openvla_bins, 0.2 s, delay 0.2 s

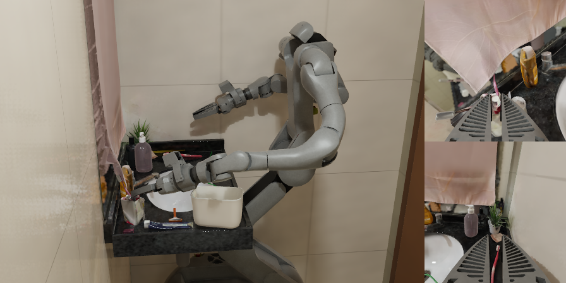R -73 -120 2156, -92 39 7, -11 -42 90, 24. L -264 180 1637, -86 30 42, 45 3 89, 19. Camera 836, 0 -94 -34

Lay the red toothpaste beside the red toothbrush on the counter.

128 128 127 128 128 128 55 129 124 128 128 128 128 0
